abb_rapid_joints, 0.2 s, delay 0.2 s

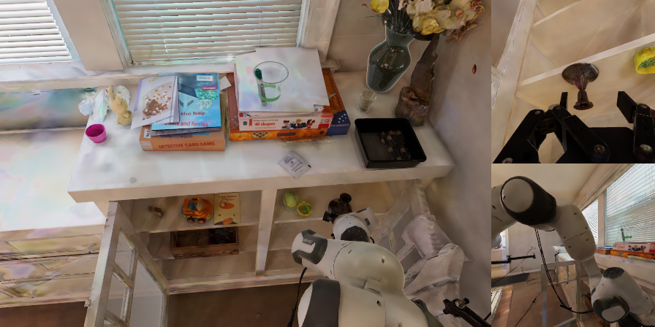R joints -41 60 3 -95 7 195 -6, 597 -500 128, 47 -39 -79, 66 75 2, 68. Camera 229 1 1135, 56 -21 -80, -33 -94 1
MoveAbsJ [-41.0,60.1,2.6,-95.1,7.2,195.3,-5.9], vmax, fine, tool0;
g_MoveTo 68.2;

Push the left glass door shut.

MoveAbsJ [-40.3,47.4,3.7,-112.6,6.3,199.0,-8.0], vmax, fine, tool0;
g_MoveTo 68.3;
